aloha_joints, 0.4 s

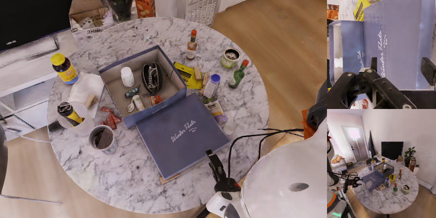R joints 37 18 19 -170 -101 111 88, 275 79 119, 79 -39 -48, -49 7 -87, 64. Camera 240 320 884, 35 -28 -89, -65 -76 -1
[0.645, 0.311, 0.333, -2.968, -1.771, 1.939, 1.532, 0.72]

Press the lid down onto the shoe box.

[0.676, 0.577, 0.285, -2.813, -1.859, 1.831, 1.658, 0.73]
